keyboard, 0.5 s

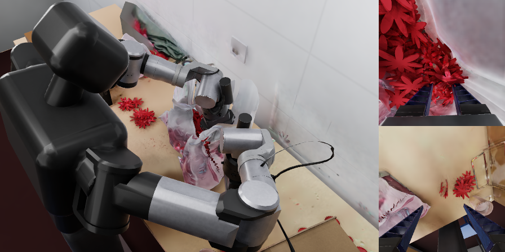R 124 1006 574, 0 100 0, 2 0 -100, 103. L 118 1047 868, 18 97 16, 91 -23 34, 44. Camera 1141, 0 75 66, 100 0 0

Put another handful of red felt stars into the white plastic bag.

R> d4 f3 s8 L> d3 f9 w1 x44
